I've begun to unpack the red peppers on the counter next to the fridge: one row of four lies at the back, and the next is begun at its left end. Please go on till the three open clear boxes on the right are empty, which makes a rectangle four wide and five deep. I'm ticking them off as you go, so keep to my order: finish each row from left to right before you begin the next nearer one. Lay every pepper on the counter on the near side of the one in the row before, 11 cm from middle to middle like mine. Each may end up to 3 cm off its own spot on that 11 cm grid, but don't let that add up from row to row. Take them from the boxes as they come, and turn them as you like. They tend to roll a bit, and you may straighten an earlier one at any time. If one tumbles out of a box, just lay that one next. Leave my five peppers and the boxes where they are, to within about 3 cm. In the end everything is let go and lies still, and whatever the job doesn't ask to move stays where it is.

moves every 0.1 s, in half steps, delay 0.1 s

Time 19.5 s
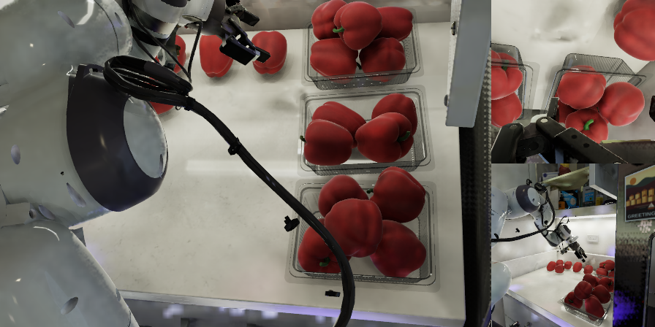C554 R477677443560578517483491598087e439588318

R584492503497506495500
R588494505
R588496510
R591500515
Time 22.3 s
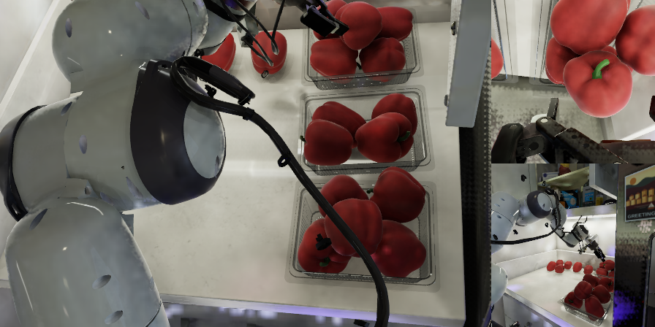C554 R510675448562577515485493599087e450595325

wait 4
R512510509497498499500
R523522521495494498500
R539540524495494498500
R549556525
R551562524
R546560524
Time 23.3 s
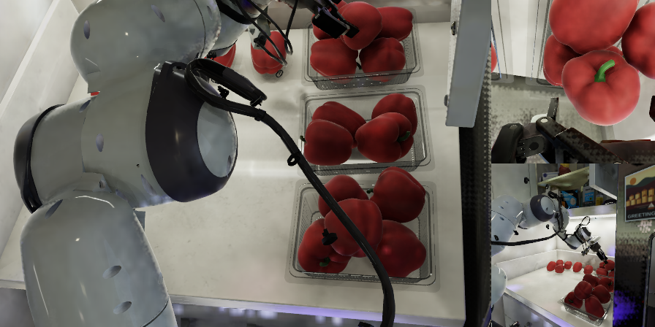C554 R517681450562577514483496599087e452599327

R536548523
R528536521
R517524518
R512514516
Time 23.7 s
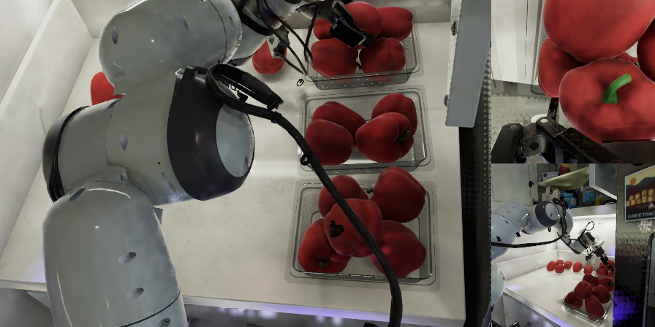C554 R522688451562577513483496599087e455604331

R500504504502498499460
R493498492502498499460
R492498491502498499460
R492498491500498500460
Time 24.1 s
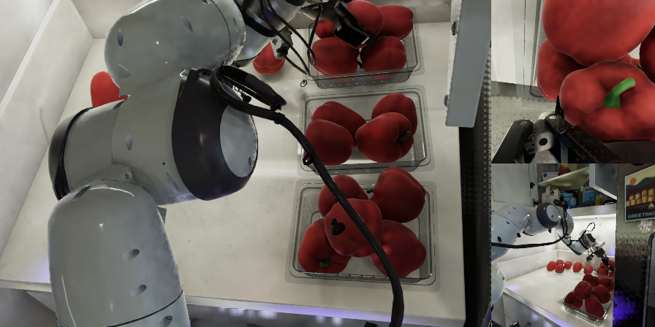C554 R522688452562577514483496598075e455605331

R494500490500498500460
R493500488500498500460
R493500488500498500460
R493500488
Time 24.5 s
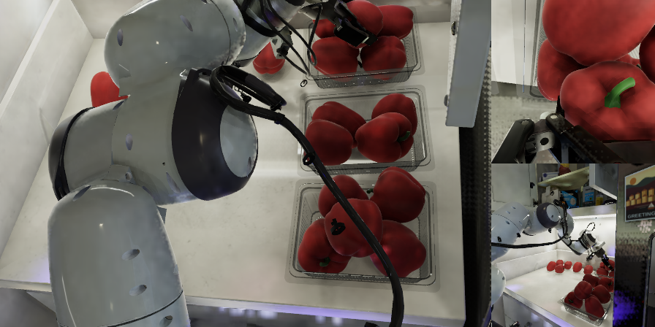C554 R522688452562577514483495598075e455605331

R493500488
R494500490
R496500489
R496478489
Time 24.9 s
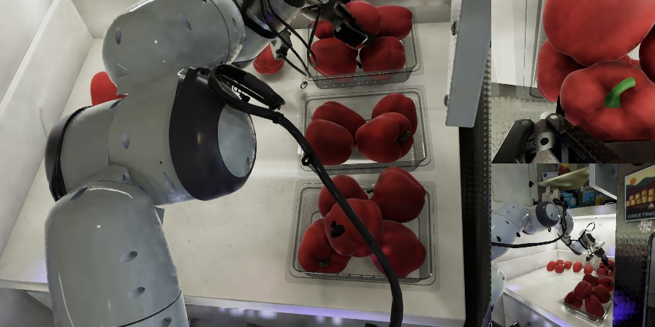C554 R521688451562577515482495598075e455603330

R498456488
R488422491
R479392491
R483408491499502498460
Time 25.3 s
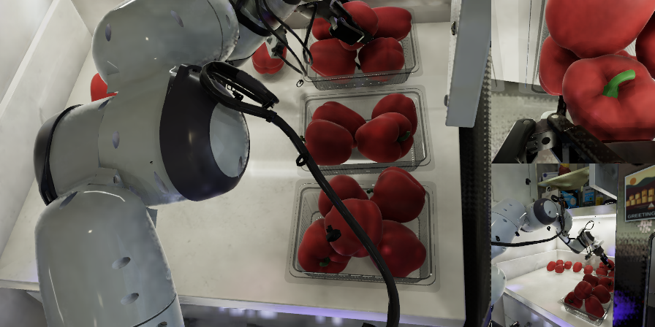C554 R519682451561577516482494598067e453600328

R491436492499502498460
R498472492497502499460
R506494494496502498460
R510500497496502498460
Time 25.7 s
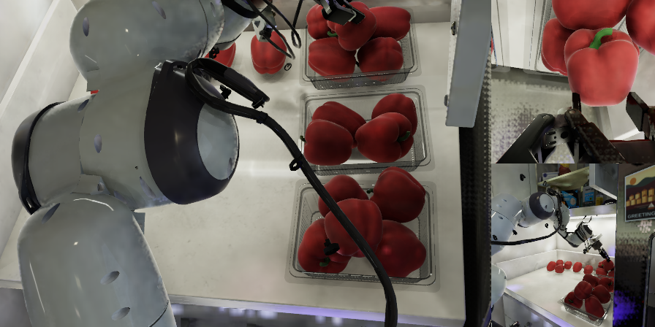C554 R517675450561577516481494598044e452596325

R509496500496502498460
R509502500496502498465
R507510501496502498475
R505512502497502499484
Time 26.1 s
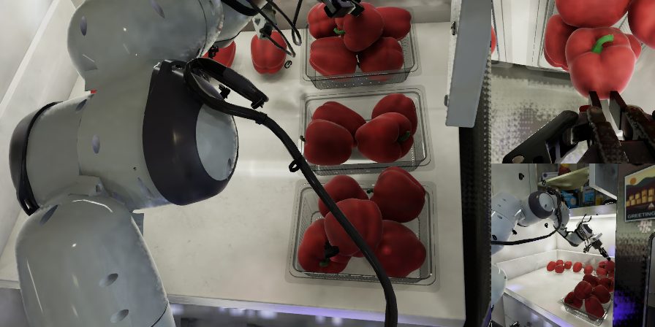C554 R517673449562577516482494598006e452595325

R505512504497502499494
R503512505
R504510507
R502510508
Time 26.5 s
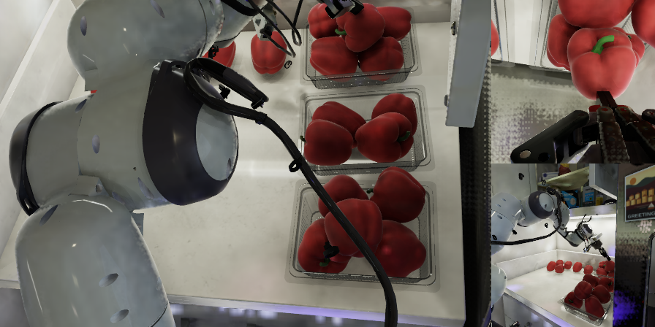C554 R518673449562577515482495598001e452595325

R502510508
R494516506501496502540
R486522503505492504540
R481526499506488506540
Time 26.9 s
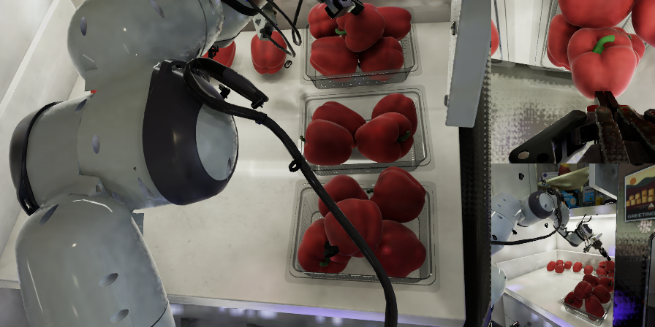C554 R517673449562577516481495598013e452595324

R483526498506488506540
R482528492507488508540
R481526488507488508540
R480524486508488509540
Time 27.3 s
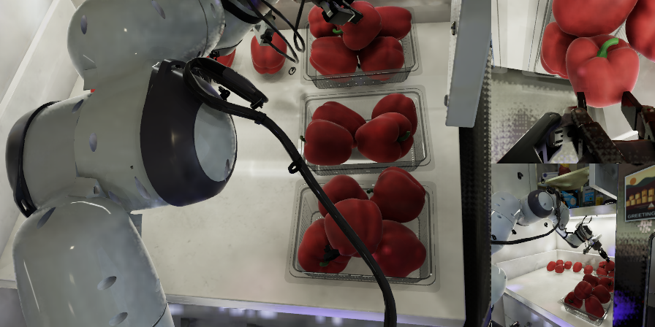C554 R515676450559578521477492597049e452594324

R479516484508488509538
R482508485507488508530
R487498489506490506521
R490486494506494503512
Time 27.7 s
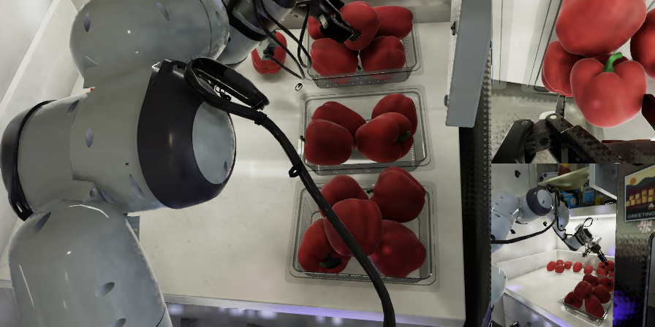C554 R513681448556579524473490596085e452592322

R493476499506494503500
R493472504506496503500
R493472504506496503500
R494474506505496502500
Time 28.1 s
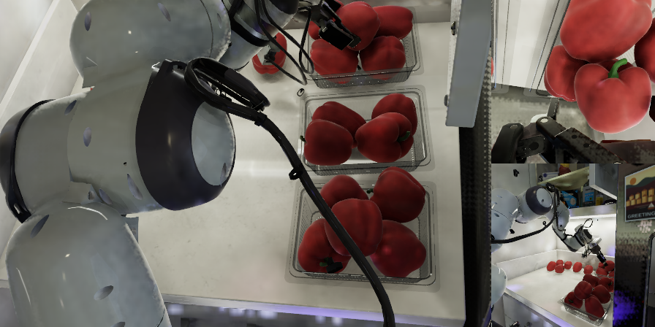C554 R513681447555579525472489595087e453591321

R495478503505496502500
R498486501
R502494499
hold
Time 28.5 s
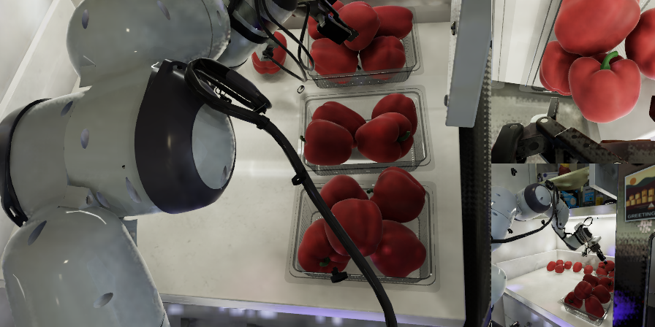C554 R512678448554579528471487595087e453589320

R501504502
R499504503
R499504503
hold
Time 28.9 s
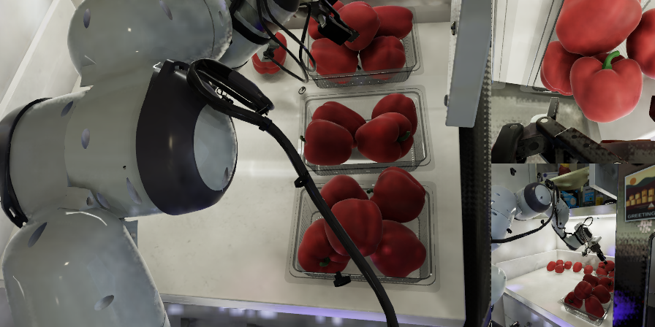C554 R512678447554579528470487595087e453589319

hold
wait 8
R502500503
R502498503
R502498503
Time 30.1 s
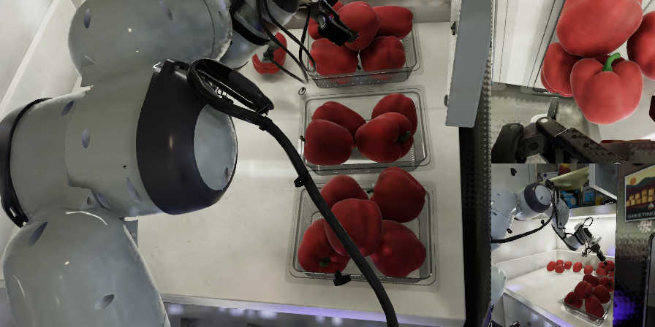C554 R512678447554579528470487595087e454590320

R502496503
R508500514503502501500
R513502527508504502500
R526524534508504502500
R538548534506504503500
R543560531503504505500
R542564529502504503500
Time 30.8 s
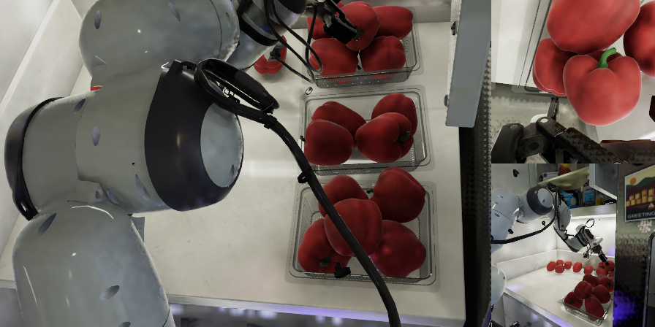C554 R516682451555578530471485594087e455593323

R533554530
R523544528
R513530523
R508520518
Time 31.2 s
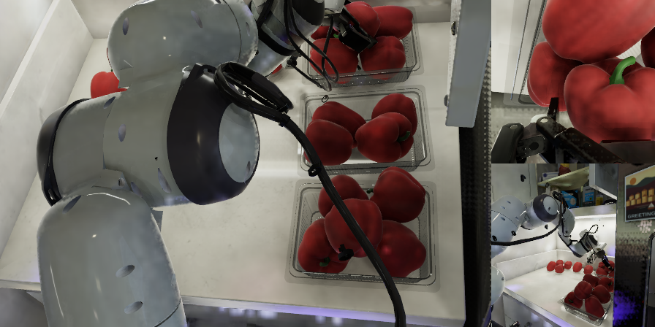C554 R521690453555578529472485595087e457599327

R499508503501502506460
R494502490501502506460
R492502486501502506460
R494504485501502506460
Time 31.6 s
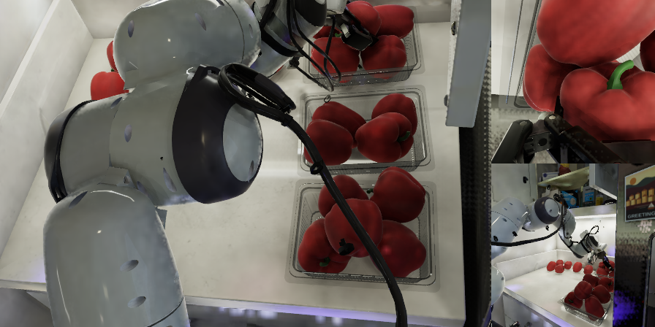C554 R522690455555578530471484594076e457600328

R494504485499502507460
R493504483498502505460
R493504483498502505460
R493504483498502505490
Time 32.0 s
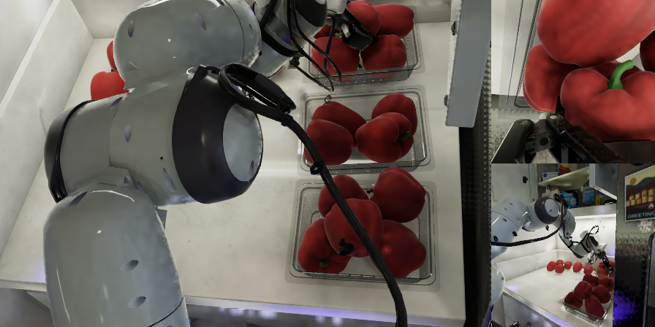C554 R522690455555578530471484594076e457600328

R493504483498502505490
R494504485
R495504487
R493482488
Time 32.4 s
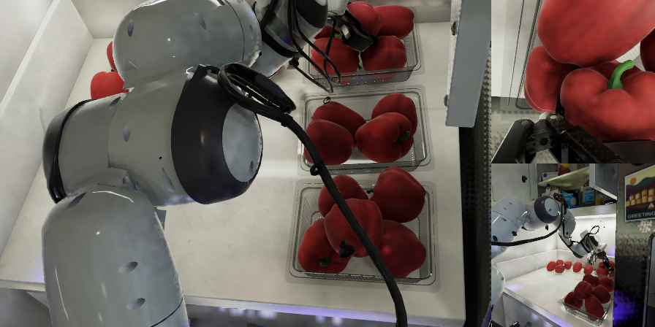C554 R522690453554579530473483595076e457599327

R491460489
R478424490
R467392491
R472406491
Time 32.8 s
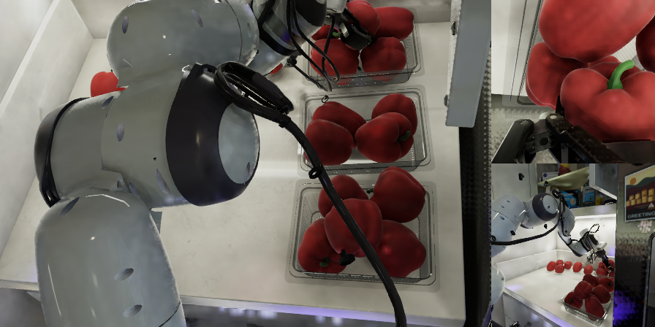C554 R520684452553579530473482595076e456596325

R479434491
R492468493
R501490497
R504496500
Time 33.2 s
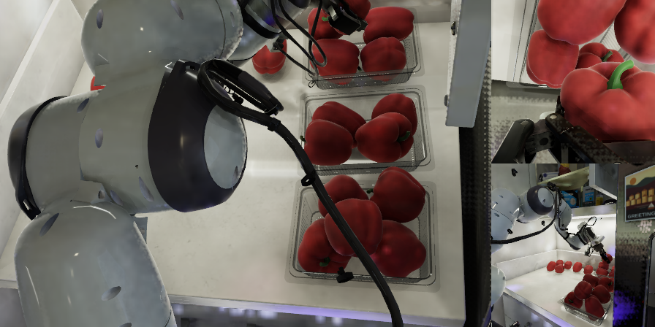C554 R517677451553579530473483595076e455591321

R505492504
R503490505
R502490508
R502490508
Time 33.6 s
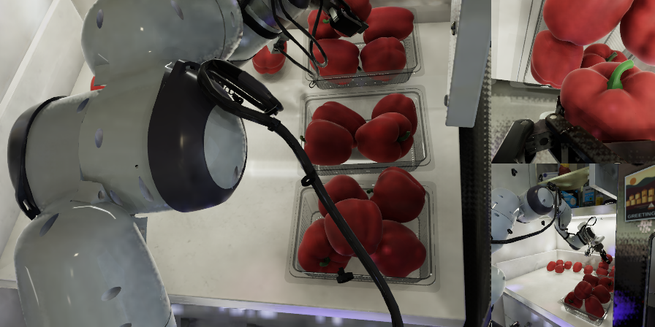C554 R517677450553579529472484595076e455591321

R502492508
R501496506
R500500504
R499504503
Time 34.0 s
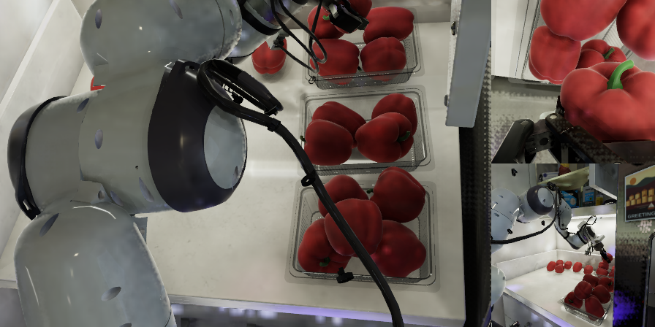C554 R517675451554579529472484595076e455591321

R499504503
R499504503
R501504502
R501504502
R501504502
R501504502
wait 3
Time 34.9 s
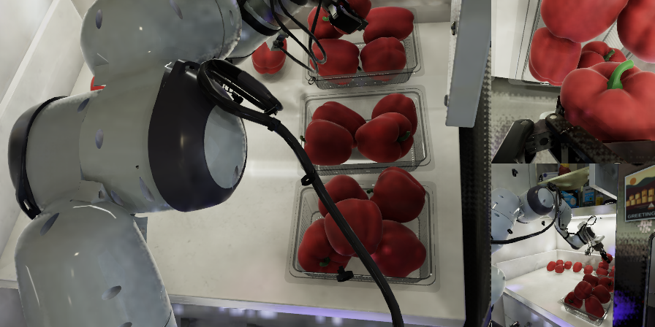C554 R517676451554579529472484595076e455592322

R502498503
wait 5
R473502492
R443504484
R426504480
R409512469
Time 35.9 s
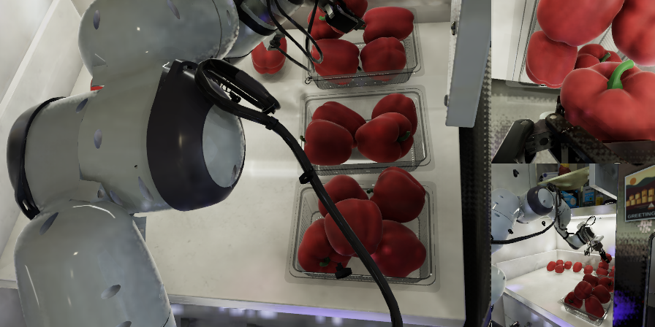C554 R512677452553579530472483594076e453592322

R407514458498500501490
R409516448
R435508450
R435508447493494508490
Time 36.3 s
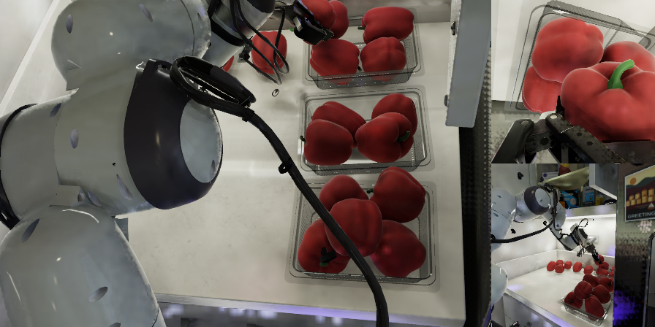C554 R498681451552580530470483594075e449590321

R431510447488484516490
R434510448486482520490
R420514451484476525490
R412516454485472529490
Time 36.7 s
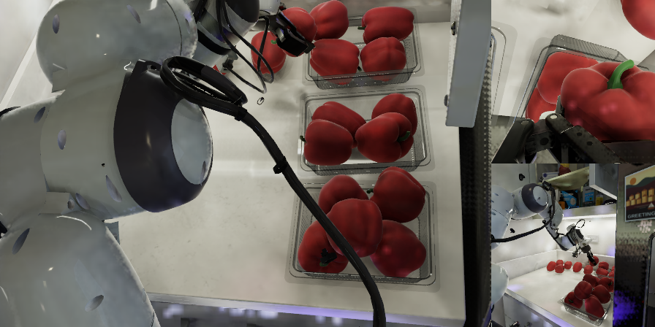C554 R489684448544585530465486593075e449588318

R418514457485474527490
R416516461484472528490
R412516462484472528490
R420514465484474525490
